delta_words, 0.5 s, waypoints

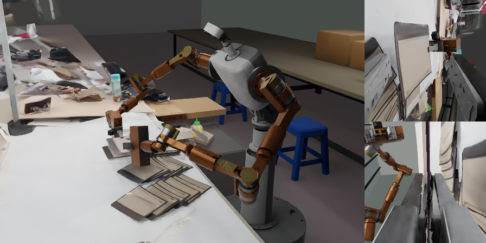R -306 713 1720, 37 14 -92, -5 99 13, 1. L -224 626 1434, -51 30 80, -5 -94 32, 36. Base. Head -8 57. Camera 862, 0 34 94, 100 0 0

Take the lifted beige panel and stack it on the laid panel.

R left 59 down 55 away 194 tipaway 8 cw 2 tipleft 3 close 1 L left 1 up 4 away 6 cw 1 close 1 B500500497 E500500
